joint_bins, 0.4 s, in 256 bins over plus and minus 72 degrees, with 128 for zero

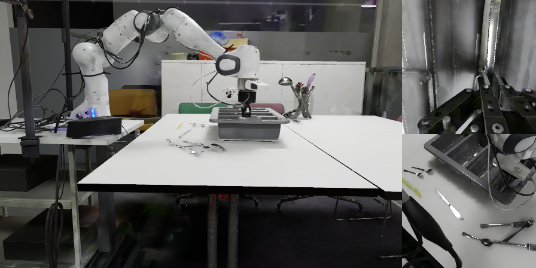R joints -8 54 -9 -74 10 126 -20, 717 -188 50, -2 1 -100, -2 100 1, 10. Camera 607 -1456 266, -6 98 -18, 100 6 0

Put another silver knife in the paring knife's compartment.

128 128 128 128 128 128 128 1
